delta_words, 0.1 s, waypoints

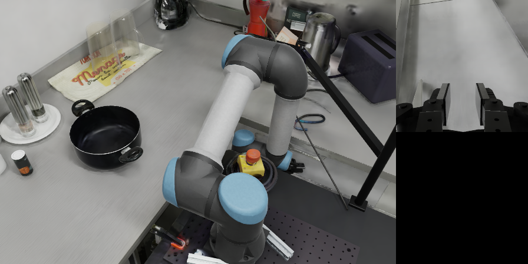R 401 1102 900, 99 9 4, -10 99 13, 24. Camera 981, 0 71 71, 100 0 0

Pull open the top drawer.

R right 15 up 45 near 9 tipnear 7 cw 3 tipright 6 open 1
